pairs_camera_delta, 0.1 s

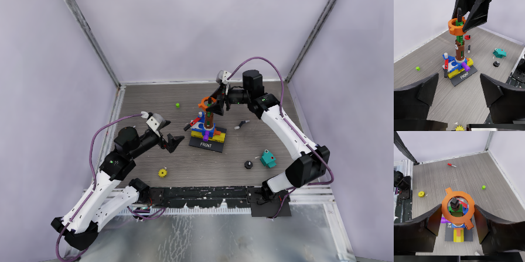R 57 -121 790, -93 -5 36, 23 -85 47, 64. L -89 -6 736, 75 -52 41, 66 65 -38, 89. Camera 956, -3 -49 -87

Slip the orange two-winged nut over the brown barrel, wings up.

R: position x=+3 y=+12 z=+15 rotation rx=+1.4 ry=-0.2 rz=+0.6 grip=-41 | L: position x=+0 y=+0 z=+0 rotation rx=+0.0 ry=+0.0 rz=+0.0 grip=+1
